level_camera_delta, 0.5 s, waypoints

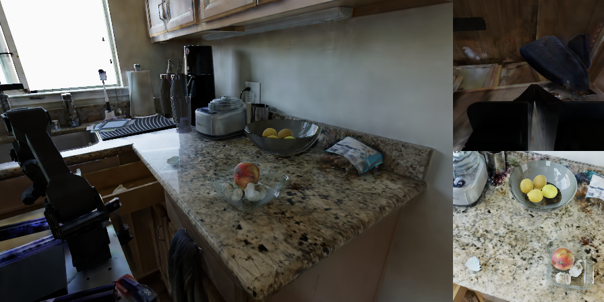R -610 482 754, 15 94 31, -55 -17 82, 0. Camera 360, -1 36 93, 100 3 0

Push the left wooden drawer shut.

R591499559502501496502
